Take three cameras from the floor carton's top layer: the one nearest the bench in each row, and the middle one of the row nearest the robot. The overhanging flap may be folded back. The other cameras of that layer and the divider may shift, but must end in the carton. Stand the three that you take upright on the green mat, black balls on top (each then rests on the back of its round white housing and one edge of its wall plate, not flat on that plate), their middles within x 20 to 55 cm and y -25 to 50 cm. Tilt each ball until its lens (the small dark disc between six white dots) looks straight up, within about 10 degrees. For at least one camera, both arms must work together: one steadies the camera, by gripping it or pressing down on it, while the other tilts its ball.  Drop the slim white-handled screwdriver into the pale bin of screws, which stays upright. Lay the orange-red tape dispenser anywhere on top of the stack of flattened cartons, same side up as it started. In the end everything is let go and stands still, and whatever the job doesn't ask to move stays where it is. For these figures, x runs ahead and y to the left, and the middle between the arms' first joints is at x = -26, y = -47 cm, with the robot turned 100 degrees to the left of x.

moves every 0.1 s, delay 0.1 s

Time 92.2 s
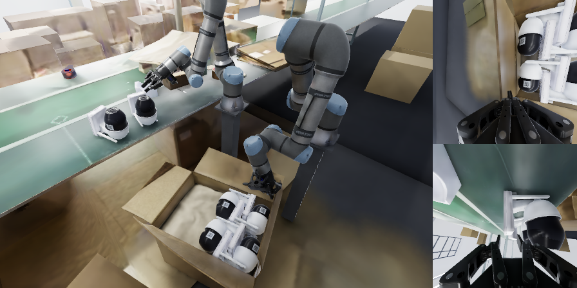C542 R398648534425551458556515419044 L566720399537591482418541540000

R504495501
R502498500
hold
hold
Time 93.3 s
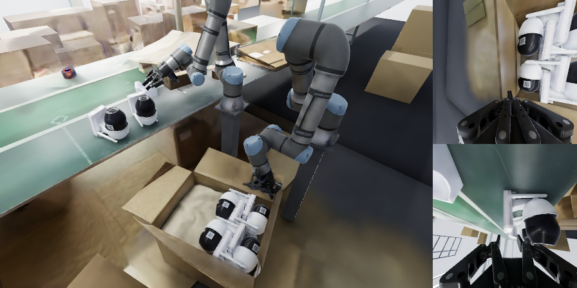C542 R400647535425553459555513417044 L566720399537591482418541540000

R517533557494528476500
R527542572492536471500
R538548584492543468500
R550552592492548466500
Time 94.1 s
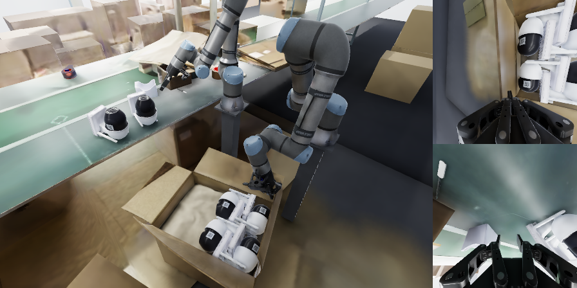C542 R416667569442581493497490401044 L566720399537591482418541540000

R568532567500541480500
R572530565501541480500
R572527561502539482500
R565522551502534485500
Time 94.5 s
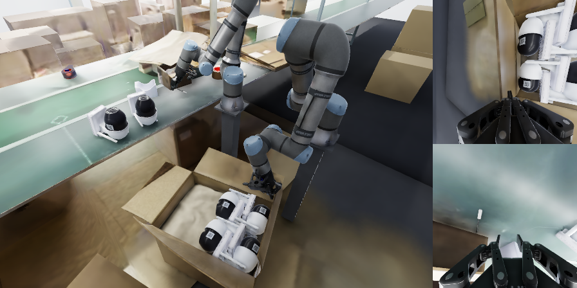C542 R432675585458590510462492408044 L566720399537591482418541540000

R551516538502526489500
R534510525502517493500
R520505514501510496500
R511503508501505498500
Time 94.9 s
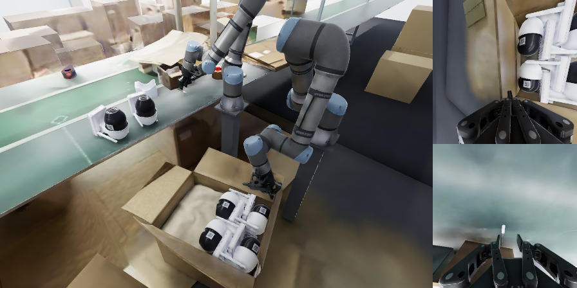C542 R445679595471594520441499419044 L566720399537591482418541540000

R505501504
R503501502
hold
hold
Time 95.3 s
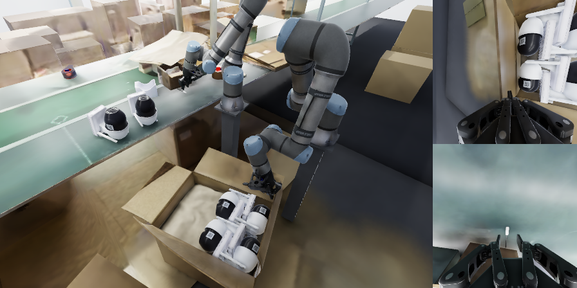C542 R447680596473594521439500421044 L566720399537591482418541540000

hold
hold
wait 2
R498503501499501500482
R498505502499502500482
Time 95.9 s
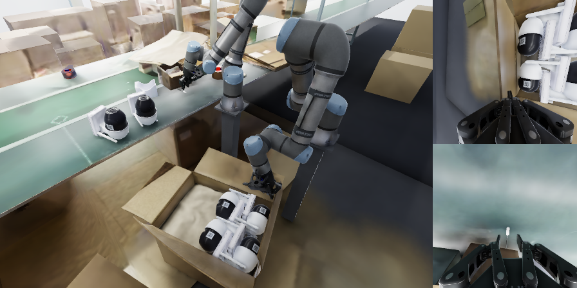C542 R447680596473594521439500421044 L566720399537591482418541540000

R497508503499502500482
R496509503500503500490
R496509503500503500488
R496509503
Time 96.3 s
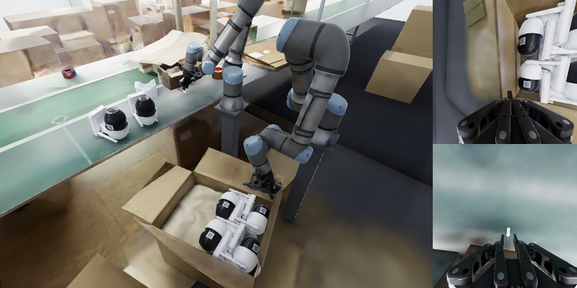C542 R447682597473594521437500422026 L566720399537591482418541540000

R497508503
R497507503500502500500
R498506502
R498506501
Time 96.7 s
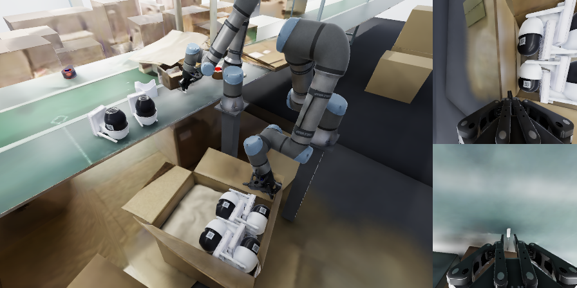C542 R446684598474594522436500423026 L566720399537591482418541540000

R499505501
R499505501
R499505501
R499505501
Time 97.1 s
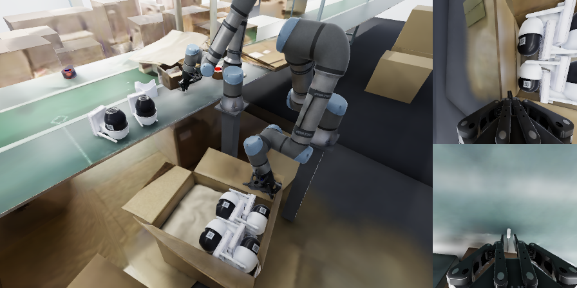C542 R446685598474594522435500424026 L566720399537591482418541540000

R499505501
R500505500
R500504500
R500504500
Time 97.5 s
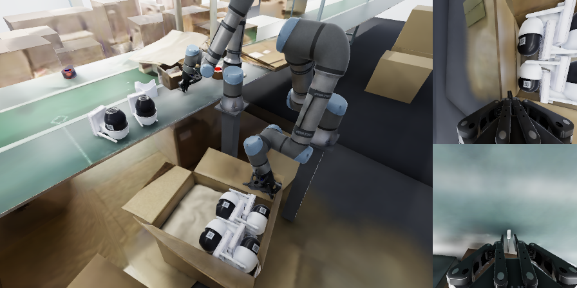C542 R446686598474594522435500424026 L566720399537591482418541540000

R499504500
R499504500
R499504500
R500503500
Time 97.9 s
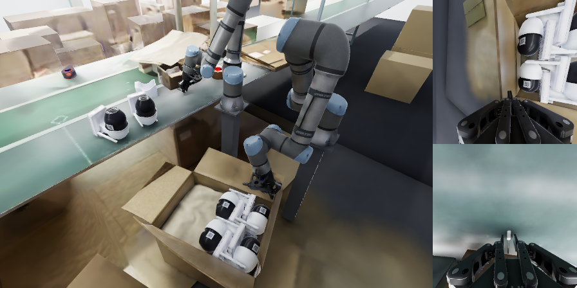C542 R446687598474594522435500424026 L566720399537591482418541540000

R500503500
R500503500
R500503500
R500502500
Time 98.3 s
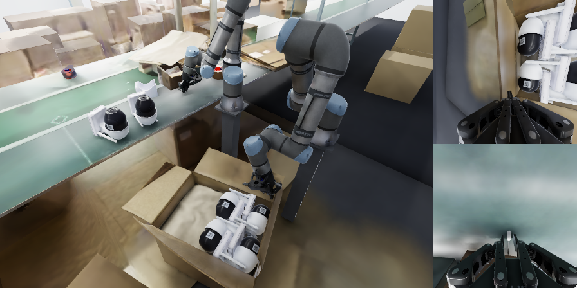C542 R446687599474594522435500424026 L566720399537591482418541540000

hold
hold
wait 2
R500501500
R500501500500500500474
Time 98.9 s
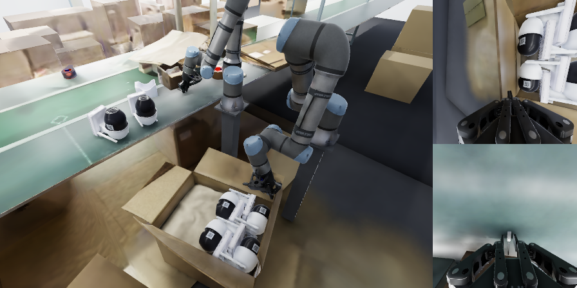C542 R446688599474594522435500424026 L566720399537591482418541540000

R500501500500500500474
R500500500500500500474
hold
R500500500500500500481
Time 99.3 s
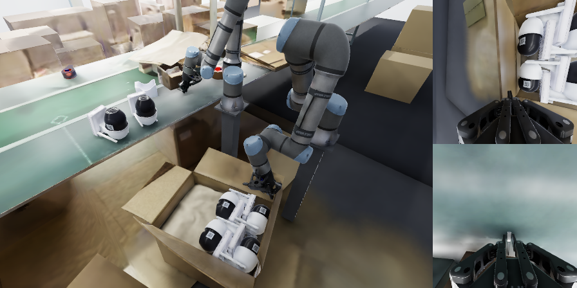C542 R445688598474594522435500424008 L566720399537591482418541540000

R500500500500500500492
R500500500500500500492
R500500500500500500492
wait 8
R496498496499501500492
R485491488496504501492
R471480474492509502492
R456467459488514502492
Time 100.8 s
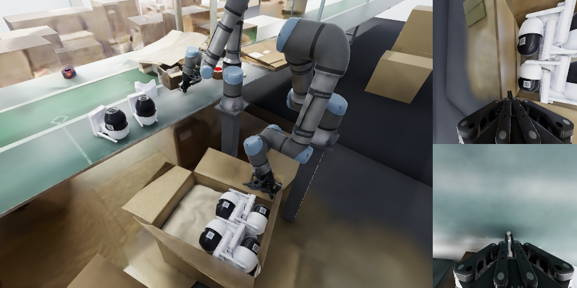C542 R444687597474594521434499425008 L566720399537591482418541540000

R448453445485518502492
R447441436483520501492
R452435433483521501492
R462436437484519500492
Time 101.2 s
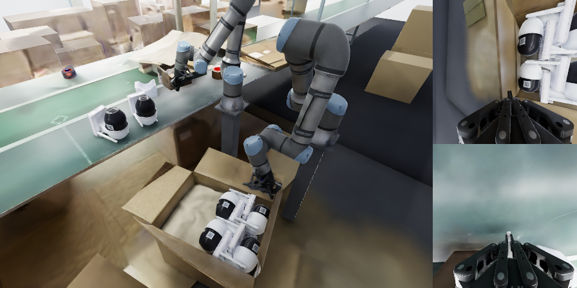C542 R433678586475596514425490435008 L566720399537591482418541540000

R474446449488515500492
R484462465492510499492
R491476479495506500492
R495487489497503500492
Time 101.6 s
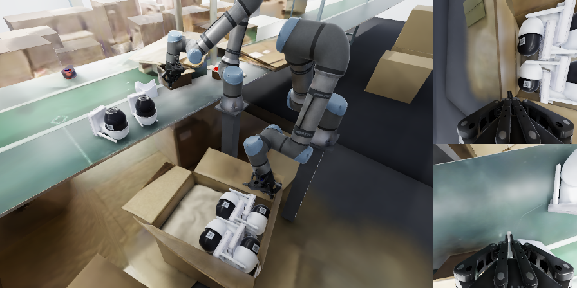C542 R426665574477597507417484447008 L566720399537591482418541540000

R497493494
R498496497
R499498498
R499499499
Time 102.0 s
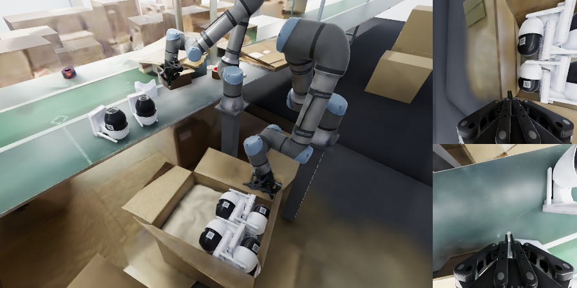C542 R425663572477597505416483449008 L566720399537591482418541540000

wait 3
R499500500500501500492
R496499500500504499492
R491497501499508498492
R485496502498514496492
